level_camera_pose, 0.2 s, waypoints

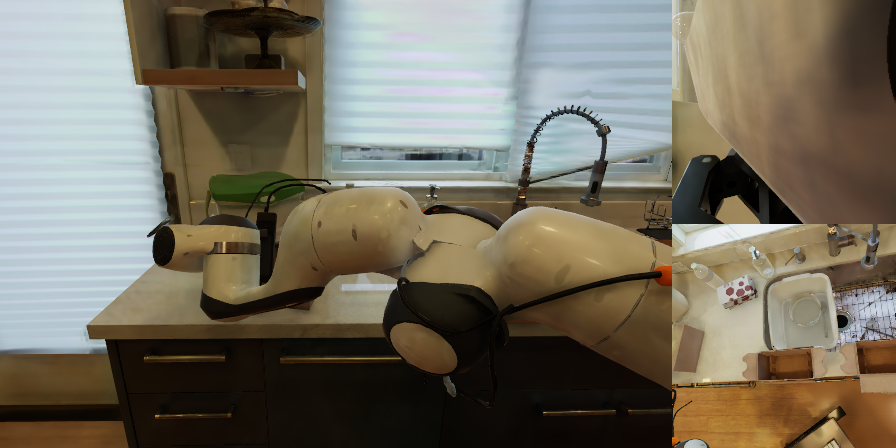R -156 363 856, 40 41 82, -4 90 -43, 88. Camera 434, 0 30 95, 100 0 0
R461591464540541582496590457088

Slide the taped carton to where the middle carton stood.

R472591460543549576493586449088
